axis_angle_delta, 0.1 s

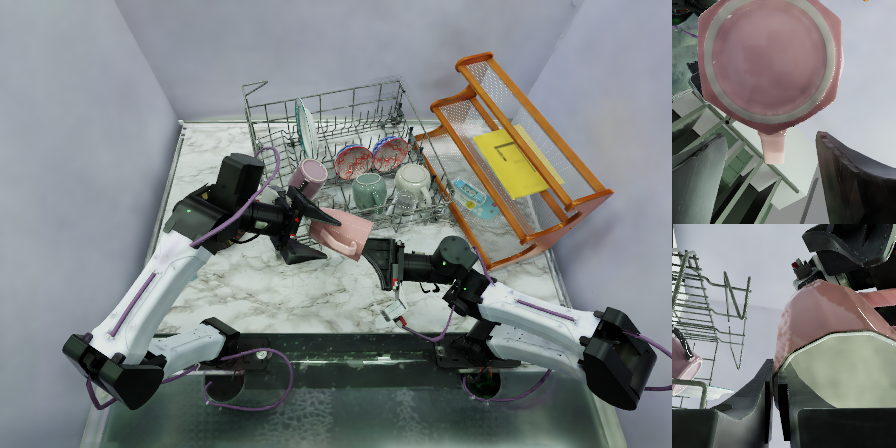R 169 -9 261, 10 100 1, -26 2 96, 6. L 149 56 339, 9 -86 -51, 63 -34 69, 66. Camera -166 47 948, 49 -1 -87, -1 -100 1

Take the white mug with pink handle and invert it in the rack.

right gripper: 0.0
left position: 0.0 -0.4 0.1; rotation: -0.34 -0.89 -0.30 1.5; gripper: 6.6
